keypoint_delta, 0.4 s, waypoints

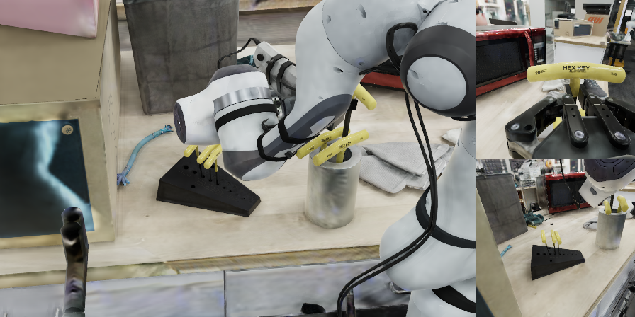R 203 739 1121, 88 17 45, 46 -2 -89, 16. Camera 996, 0 61 79, 100 0 0

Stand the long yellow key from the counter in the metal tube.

R500501498510500483495501511
